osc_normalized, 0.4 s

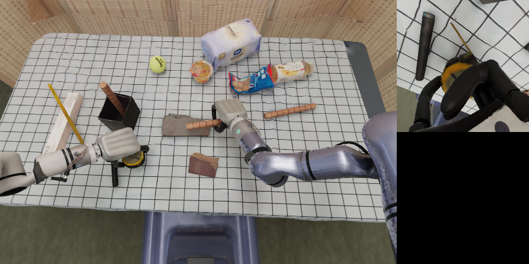R 434 -45 75, -7 50 -86, 99 14 0, 22, tips -7 93 116, -20 114 142, -22 77 84, -37 81 73, -51 82 59. L 314 227 60, -22 -14 -97, 55 -84 0, 72, tips -1 77 137, 14 141 149, 16 79 82, 31 83 70, 47 86 60. Camera 142 7 739, 36 1 -93, 1 -100 -1

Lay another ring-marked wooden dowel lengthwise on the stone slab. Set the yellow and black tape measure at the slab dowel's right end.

[0.031, 0.280, -0.033, 0.006, -0.011, -0.086, 1.00, 0.000, 0.000, 0.000, 0.000, 0.000, 0.000, 0.000, 0.000, 0.000, 0.000, 0.000, 0.000, 0.000, 0.000, 0.000, 0.000, 0.000, 0.000, 0.000, 0.000, 0.000, 0.46, 0.000, 0.000, 0.000, 0.000, 0.000, 0.000, 0.000, 0.000, 0.000, 0.000, 0.000, 0.000, 0.000, 0.000, 0.000]
